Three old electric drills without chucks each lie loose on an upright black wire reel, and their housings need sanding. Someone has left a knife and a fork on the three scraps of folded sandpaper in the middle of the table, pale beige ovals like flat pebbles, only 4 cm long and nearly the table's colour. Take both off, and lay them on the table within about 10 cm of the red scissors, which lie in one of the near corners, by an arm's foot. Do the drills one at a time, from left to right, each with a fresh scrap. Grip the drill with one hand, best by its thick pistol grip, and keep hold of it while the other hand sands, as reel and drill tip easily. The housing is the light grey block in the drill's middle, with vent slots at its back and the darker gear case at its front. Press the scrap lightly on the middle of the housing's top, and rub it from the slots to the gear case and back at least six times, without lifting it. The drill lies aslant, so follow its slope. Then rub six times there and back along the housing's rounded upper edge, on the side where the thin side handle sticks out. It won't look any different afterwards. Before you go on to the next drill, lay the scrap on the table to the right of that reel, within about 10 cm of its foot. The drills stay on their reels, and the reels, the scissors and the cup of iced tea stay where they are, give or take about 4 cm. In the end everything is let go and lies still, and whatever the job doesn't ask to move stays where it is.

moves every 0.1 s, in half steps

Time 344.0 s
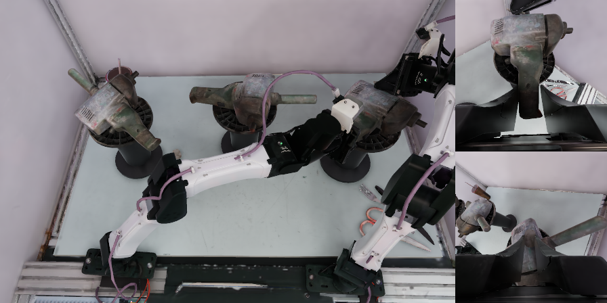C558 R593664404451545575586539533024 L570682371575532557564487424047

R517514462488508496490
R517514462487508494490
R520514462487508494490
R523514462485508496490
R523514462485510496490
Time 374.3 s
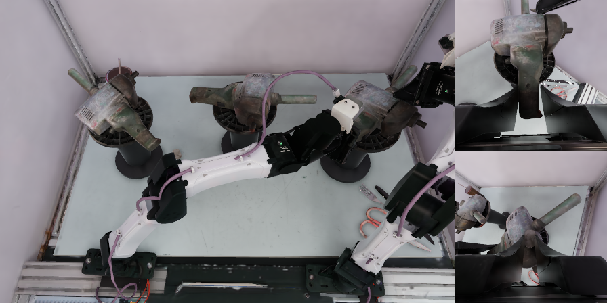C558 R603663395458547578589537525024 L570682371575532557563487424047

R493512492488502496490
R487512497490500497490
R483512502488498499490
R479516507488498499490
R473516512490496500490
R469516516490494503490
R468518518490494503490
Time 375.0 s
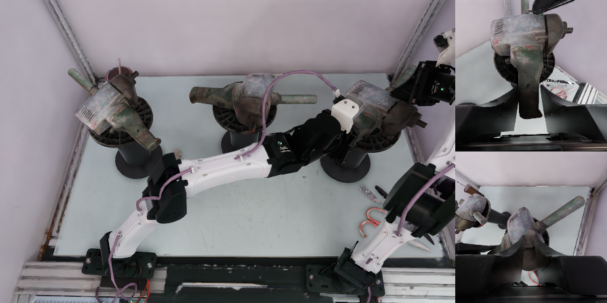C558 R600663396458548577590536527024 L570682371575532557563487424047

R471518520492494504490
R477520523492496504490
R480522522492496504490
R480522525492496504490
R477522525492496504490
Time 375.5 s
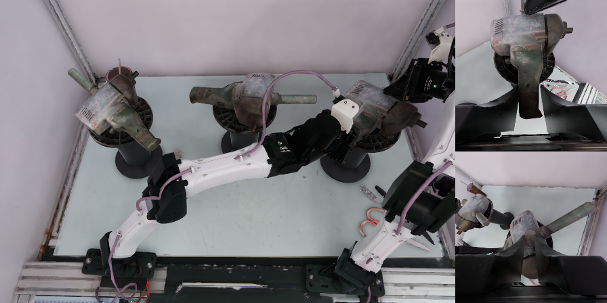C558 R597663399455547576588536529024 L570682371575532557563487424047

R476522527492496504490
R475522529492496504490
R475522529492496504490
R475522529492496504490
R475522529492494504490
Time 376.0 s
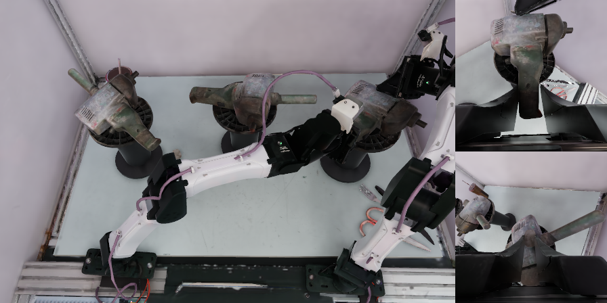C558 R594664402453547575587537532024 L570682371575532557563487424047

R473522527492494504490
R473522527492494504490
R473522527492494504490
R473522527493494505490
R473524527493496505490
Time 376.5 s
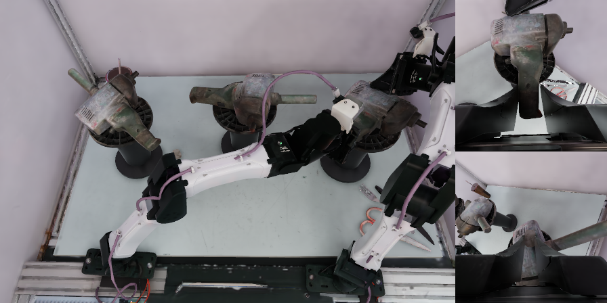C558 R591665406450546573586538535024 L570682371575532557563487424047

R483514522492498504490
R492506517493498502490
R503500512492500501490
R507492511493502499490
R508484506
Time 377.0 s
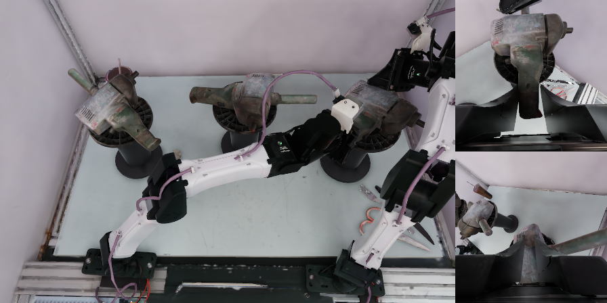C558 R590664408449546572585540535024 L570682371575532557563487424047

R508488503
R506498502494502498490
R503508502493500499490
R503512502493500499490
R503510505
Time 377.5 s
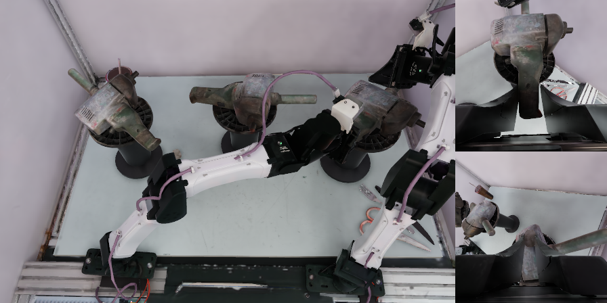C558 R590662408448546572585541534024 L570682371575532557563487424047

R503508505
R505506504
R503506502
R504504501
hold
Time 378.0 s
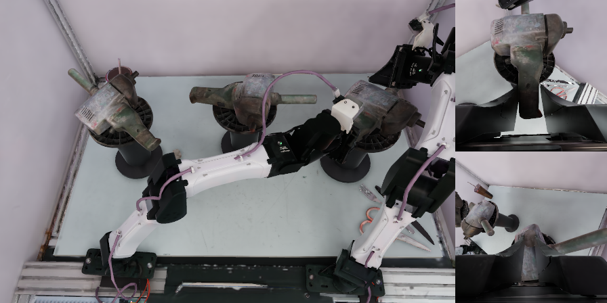C558 R590663408449548571585541534024 L570682371575532557563487424047

hold
hold
hold
hold
L500500500498500499529
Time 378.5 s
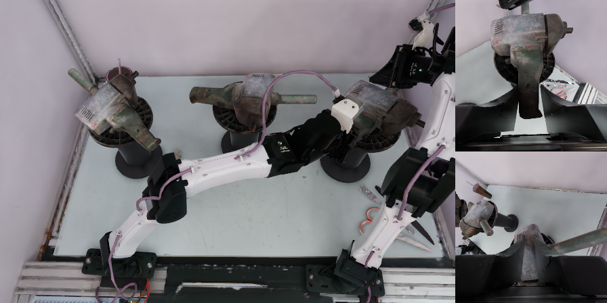C558 R590663408449548571585541533024 L570682371575532557563487424047

L500500500498500499529
L500500500498500499528
L514484496494502488500
L522468495496504479500
L524466496496504479500
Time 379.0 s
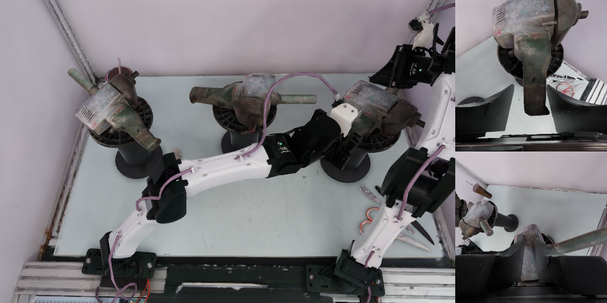C558 R590663408449548571585541533024 L566686372571538559566494425075

L524468496496504479500
R501488498499500502490 L504450485496504482500
R502476497496500502490 L481434475498504486500
R504466472 L465428470499504492500
R503466444493498502490 L456424465501504493500
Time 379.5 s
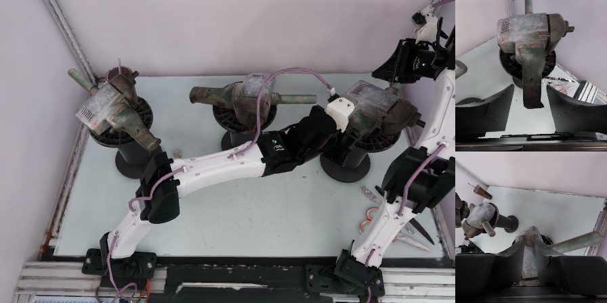C558 R591659409449548572585540534024 L565677370574533558565487425075

R501478414492498504490 L464442469
R497474398493496502490 L472476471
R484468388498496503490 L483508474499506507500
R470466382499494504490 L485524473499506512500
R468476383501496506490 L484526472499506512500
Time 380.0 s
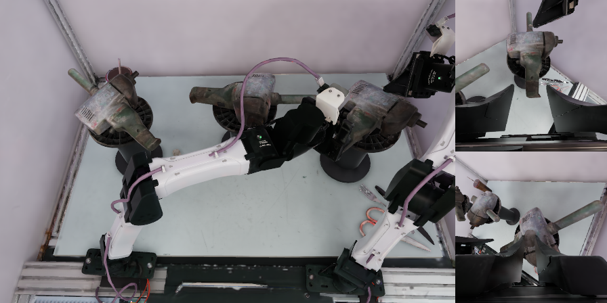C558 R594657393451552570586540530024 L559668368575529559564486425075

R471484388501496506490 L484510472499508507500
R479500394502500504490 L479500468501508506500
R484506398503502502490 L478494467501508506500
R494522404504506501490 L476494466503510505500
R504528411507510498490 L476498466503510505500
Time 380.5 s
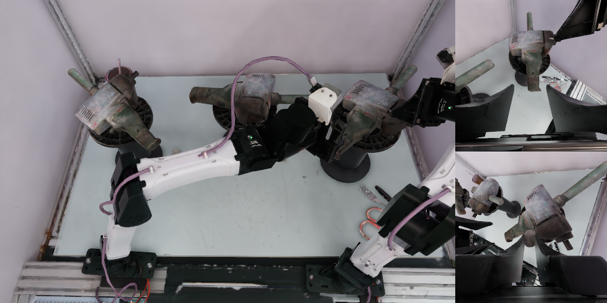C558 R594658376455553572588540526024 L555666366576530558563485424075

R514540427509514495490 L473504466504510508500
R525546443512516491490 L478500467505512507500
R534552460513514487490 L478498467503512505500
R542556469515514484490 L476498469505512504500
R545562479515512484490 L476498466505512504500
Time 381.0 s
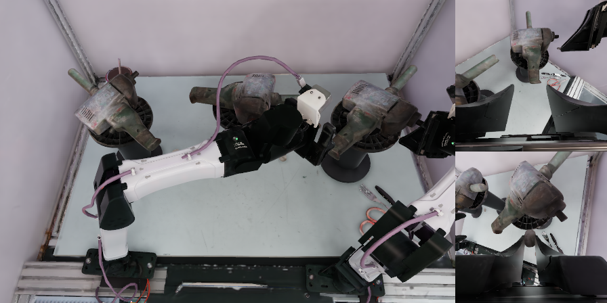C558 R601670362468553578593535514024 L548663362578530555561486422075

R544568483515512481490 L476498466506510505500
R542566495516510482490 L476496466506510505500
R542568502518510481490 L475494467506510505500
R544566512520508480490 L476496466506512505500
R545568518522508482490 L476498466505512504500
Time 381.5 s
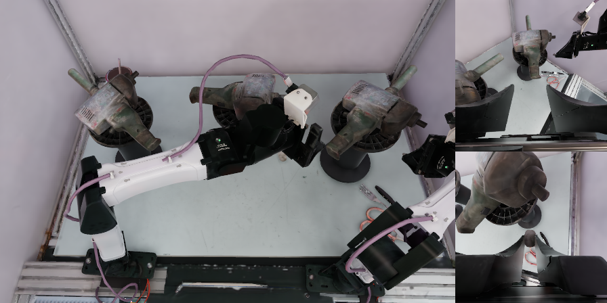C558 R609685361479551583596527508024 L541658359579528554559487420075

R541562522525508484490 L479502465506512505500
R536558526527508485490 L482506468506510505500
R529552528527508488490 L485506468506510505500
R528544529529506490490 L486508469505510504500
R526542531529506490490 L488508470505510504500
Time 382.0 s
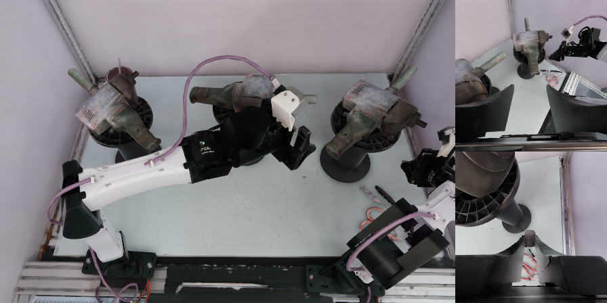C558 R615700364487544589598519505024 L535655356581526553557487419075

R524542531526504490490 L487508472505510504500
R522548533523506490490 L488508473506510505500
R520546536520506490490 L490510471506512505500
R520546539520506488490 L490510471506512505500
R519546543517508485490 L490512471506512505500
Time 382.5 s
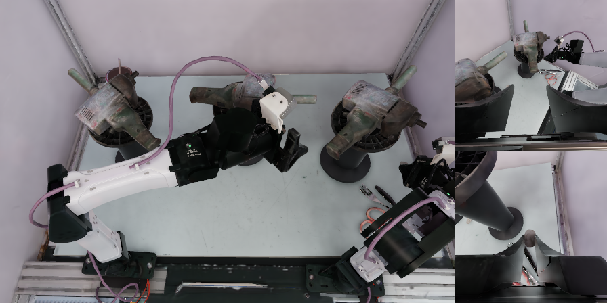C558 R619710368492537593599515502024 L531653354582524552555488418075

R521546545515510484490 L490510471506510505500
R522546546514514483490 L490510471506510505500
R524544547514516483490 L488510470506510505500
R521544547515516481490 L485510470506512505500
R515542542515516484490 L481510470506512505500
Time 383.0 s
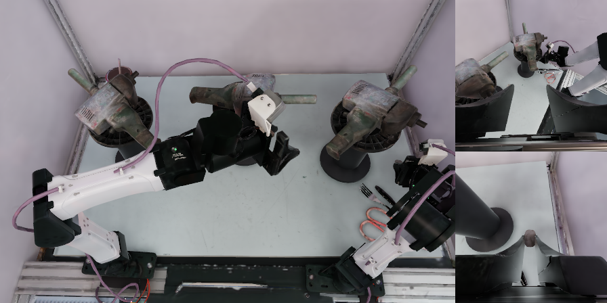C558 R623724377500533594600507498024 L526650351584521550553489416075

R508536535514514486490 L482508468506512505500
R505526527513512487490 L485510470506512505500
R502514517510510490490 L487514472506510505500
R501510508509508495490 L491520473505510507500
R496510502507506498490 L494524475504510508500
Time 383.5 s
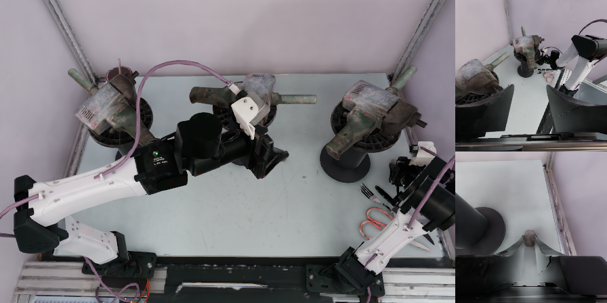C558 R624731382505529595600502494024 L520647348586517548550489414075

R491514498 L497520478505510507500
R487516497502502501490 L499522479504510508500
R487514497 L499524479504508508500
R487514497500502503490 L500524480504508508500
R487514497 L500528480504508508500
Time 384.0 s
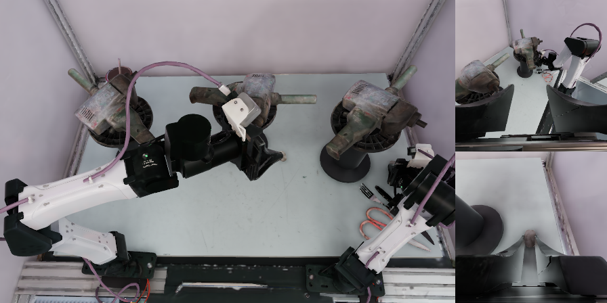C558 R624734382506529595600501493024 L517644346587515547549489414075

R487510497 L505530484503508510500
R488506496 L511530486503508510500
R488500496 L514530488503508510500
R488500496 L514532488503506510500
R488502493 L514532488503506510500
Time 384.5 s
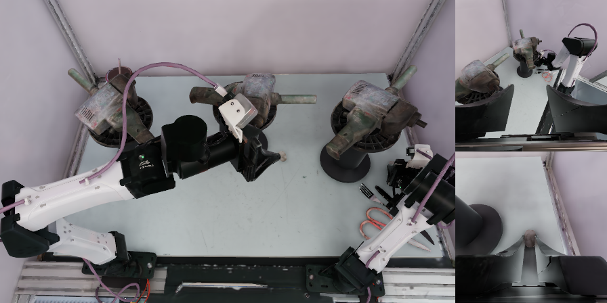C558 R624735382506529596600501493024 L516644346587514547548489413075

R487502494 L516532490503506510500
R488502496 L515528491501506508500
R496498499 L512520494501504506500
L511516499
L508514499
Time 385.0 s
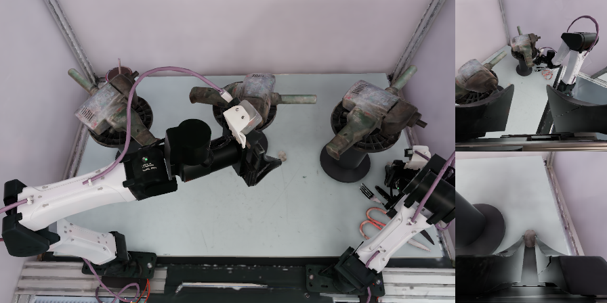C558 R622735381506529596600502493024 L517647344588517544546492412075

L506508502
L502502501
hold
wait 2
R500500500500500500517
R500500500500500500517
